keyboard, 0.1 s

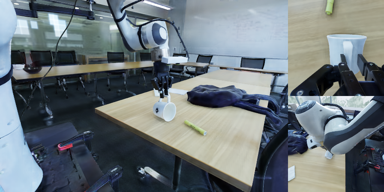R 107 224 703, 14 98 -17, -78 1 -62, 27. Camera 345, 1 31 95, 100 -3 0

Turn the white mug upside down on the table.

> k3 l3
